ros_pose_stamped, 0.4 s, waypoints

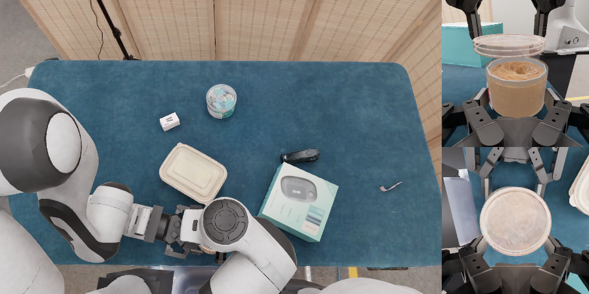R 189 1 91, 0 0 -100, 100 -4 0, 76. L 186 58 24, -14 -96 -24, -99 14 0, 73. Camera 143 3 845, 36 2 -93, 6 -100 0
right_pose: {position: {x: 0.1887, y: 0.0009, z: 0.0908}, orientation: {x: -0.723, y: -0.691, z: 0.000, w: 0.002}}
right_gripper: {position: 0.0763}
left_pose: {position: {x: 0.1855, y: 0.0580, z: 0.0242}, orientation: {x: 0.516, y: -0.597, z: 0.404, w: 0.464}}
left_gripper: {position: 0.0730}

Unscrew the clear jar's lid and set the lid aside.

right_pose: {position: {x: 0.3085, y: -0.0364, z: 0.1006}, orientation: {x: -0.807, y: -0.590, z: -0.001, w: 0.001}}
right_gripper: {position: 0.0368}
left_pose: {position: {x: 0.1833, y: 0.0591, z: 0.0215}, orientation: {x: 0.515, y: -0.596, z: 0.400, w: 0.468}}
left_gripper: {position: 0.0850}
